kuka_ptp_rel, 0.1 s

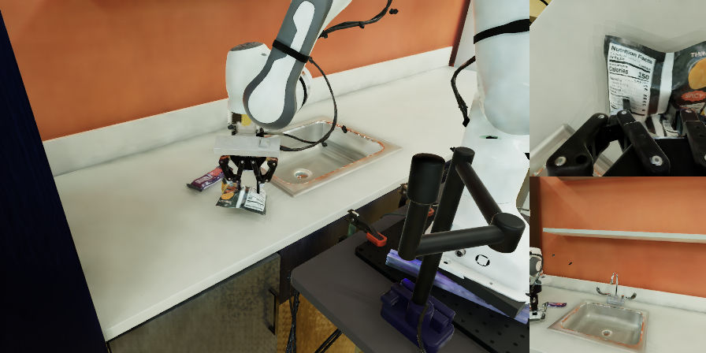R joints 25 19 3 -141 -3 160 70, 419 231 156, 0 0 -100, 65 76 0, 37. Camera -226 673 657, 69 -52 -51, -60 -80 1

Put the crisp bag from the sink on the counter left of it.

PTP_REL {A1 -0.07, A2 0.07, A3 0.01, A4 -0.02, A5 -0.02, A6 0.08, A7 -0.04}
GRIP(38.1)
